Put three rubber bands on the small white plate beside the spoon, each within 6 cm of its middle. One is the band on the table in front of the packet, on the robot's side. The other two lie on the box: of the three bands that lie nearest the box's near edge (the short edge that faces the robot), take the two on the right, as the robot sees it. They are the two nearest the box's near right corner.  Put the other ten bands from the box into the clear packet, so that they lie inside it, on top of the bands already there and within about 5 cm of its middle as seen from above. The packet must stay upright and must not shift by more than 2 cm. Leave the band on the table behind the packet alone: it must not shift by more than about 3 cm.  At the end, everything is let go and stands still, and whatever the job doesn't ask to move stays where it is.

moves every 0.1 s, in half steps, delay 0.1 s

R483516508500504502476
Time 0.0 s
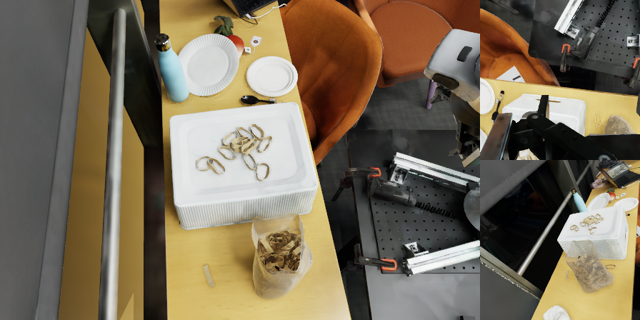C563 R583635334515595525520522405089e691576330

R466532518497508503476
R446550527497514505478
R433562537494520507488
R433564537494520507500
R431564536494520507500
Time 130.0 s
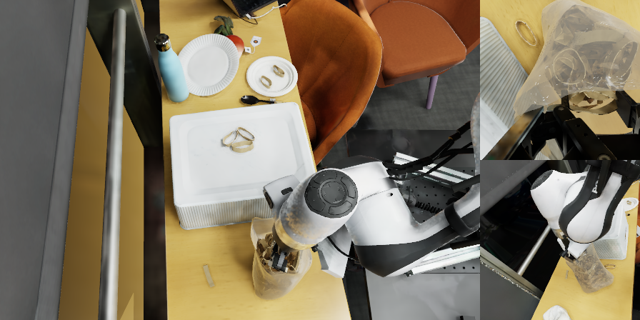C563 R518706301489599503468499405052e625582325

R495502503
R495502503
R495502503
R496502501
R497502497
R497500495
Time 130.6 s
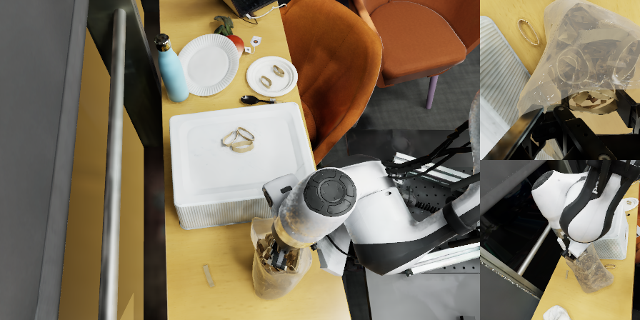C563 R518706302489599504468500405052e624582326

R495498495
R495498497
hold
hold
hold
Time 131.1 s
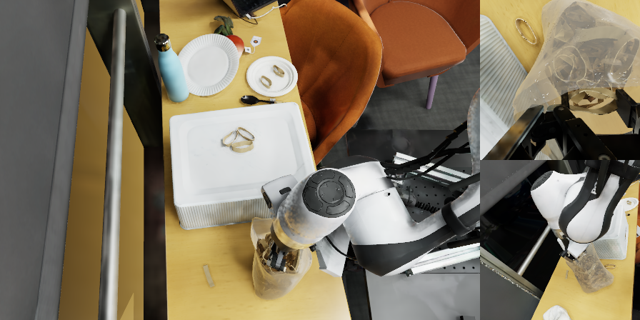C563 R517706301489599503468500405052e624582326

hold
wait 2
R504498501500500500514
R504498501500500500506
R507474496500500500506
R510450492
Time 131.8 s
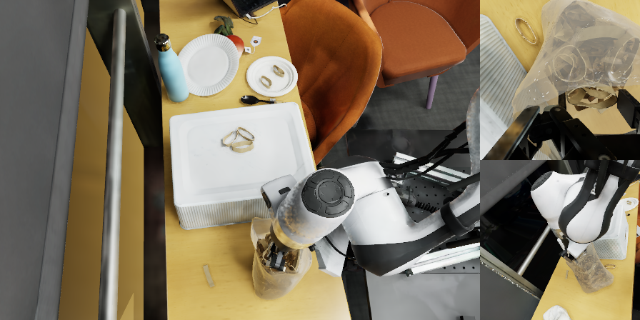C563 R517706301489599503468499405058e624582326

R517418490
R526394488
R525392500499504498500
R524400512497506497500
R512430540495520495500
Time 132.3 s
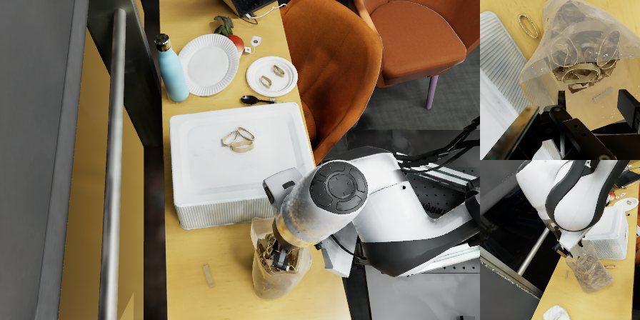C563 R517693300488599505468501405058e629580326

R502456565493532494500
R501478552493526494500
R495494559491528494500
R491502562491532494500
R485506568491534496500
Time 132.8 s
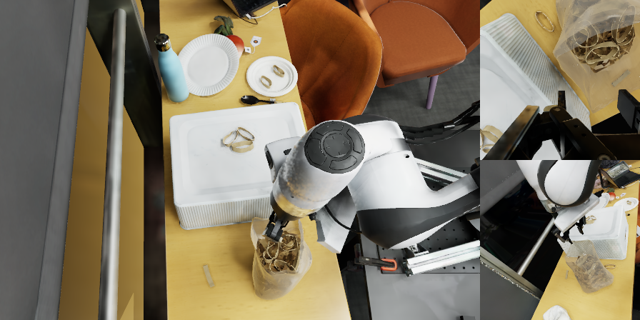C563 R516686312490599506454501411058e632578328

R479516575491536496500
R474524576489538493500
R475528574489538493500
R472530571489538493500
R472532571491538496500
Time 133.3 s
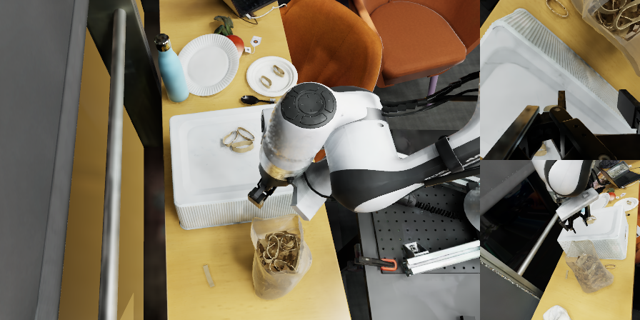C563 R512689329493600506434499425058e628580331

R470532569491538496500
R470532571491538496500
R470532571489538495500
R470530571489538495500
R469530573489538495500
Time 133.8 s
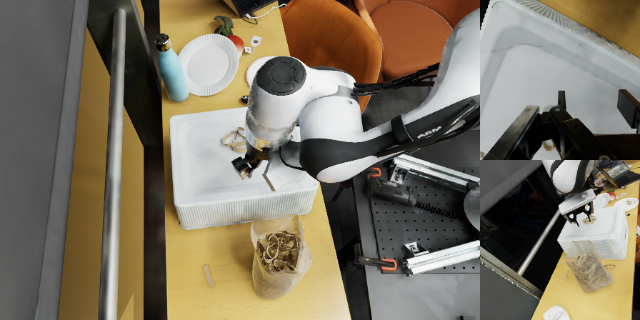C563 R507695345495600505418499442058e621584335

R467530572491538496500
R469528564491536496500
R472528555491532496500
R475526543491528496500
R477522533493524496500
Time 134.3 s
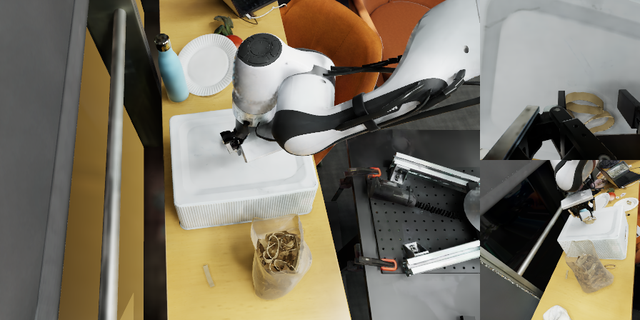C563 R502700360498600503408499462058e614589339

R480518524492520498500
R485510511492514498500
R489512501492512498500
R493512496494510499500
R495516495494510499500
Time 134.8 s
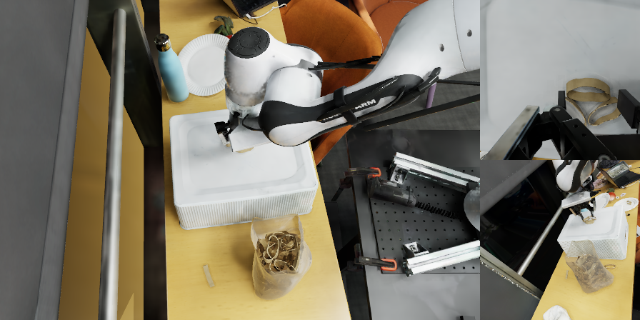C563 R500704366499600502404500472058e609593341

R497518497494512499500
R497518497494512499500
R494518499494512500500
R493512496494508500500
R493506494494506500500
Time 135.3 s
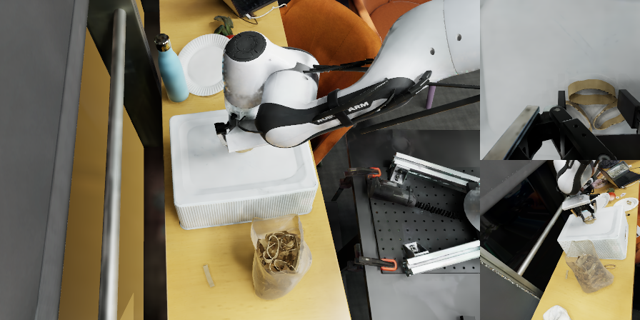C563 R500707366501600502403501477058e608595341

R493502494493504502500
R494500492495504503500
R494498492
R494498492
R495500495
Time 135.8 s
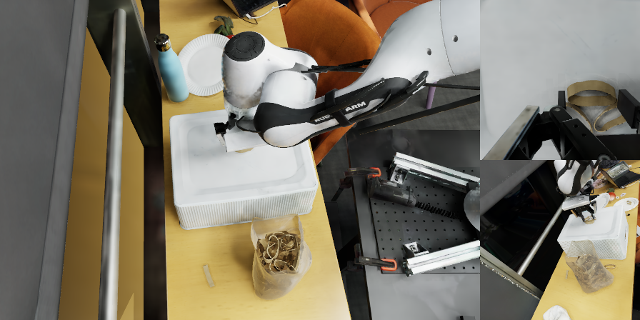C563 R500708366500600501402501479058e607595341

R497500497
R497500497
hold
hold
hold
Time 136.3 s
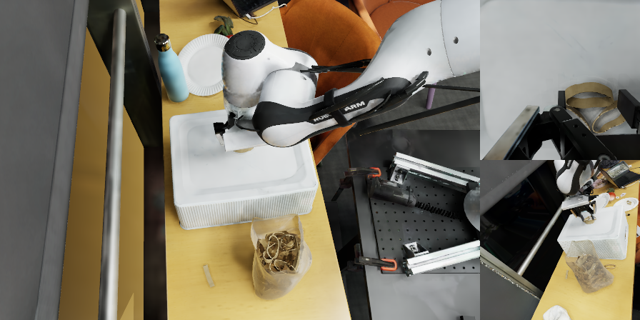C563 R499708366500600499402500481058e607595341

hold
hold
hold
hold
hold
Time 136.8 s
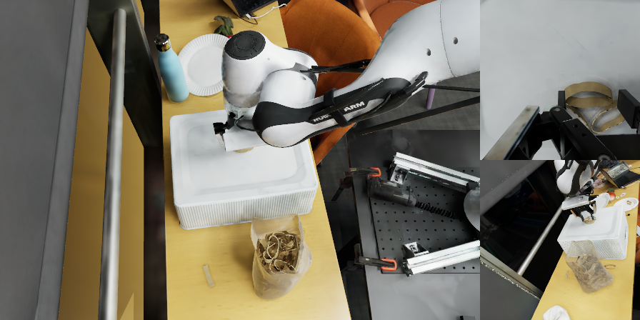C563 R499708366500600500402500480058e607595341

hold
R500512500498500500514
R500522500498500500514
R500528502500500500511
R499528504
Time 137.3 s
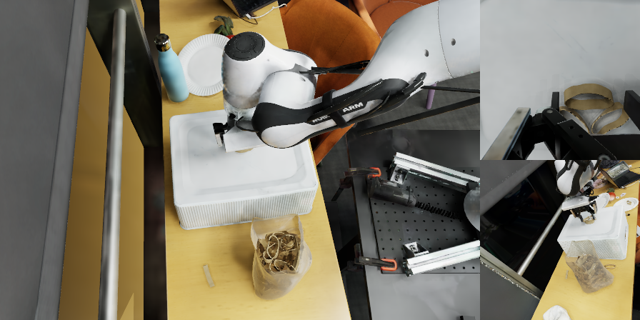C563 R499709366500600499402499480071e606596341

R501524502
R501520502
R501518502
R501516502
R504512501
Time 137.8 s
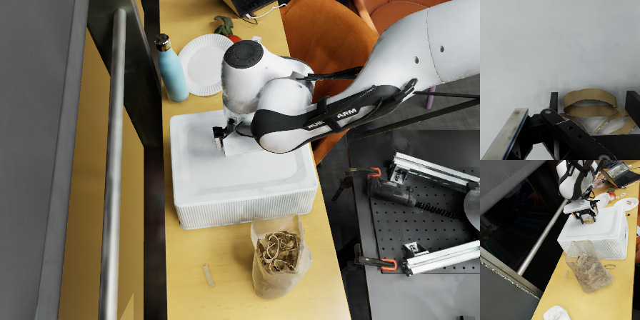C563 R498714366500600500402499480072e605598341

R504506501
R504502501
hold
hold
hold
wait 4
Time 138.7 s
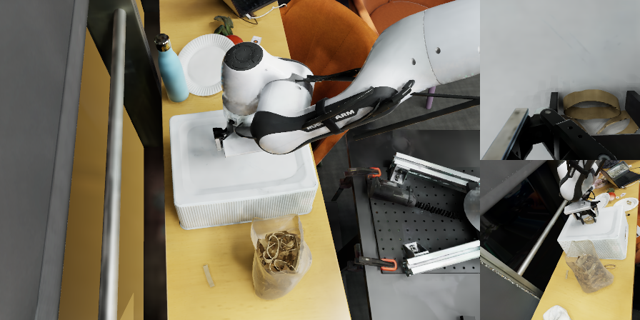C563 R498715366500600500402500480072e604598341

hold
R503500497
R503500497
R503500497498498500460
R503498497498498500460
R503498497498500500460
R502498499500500500460
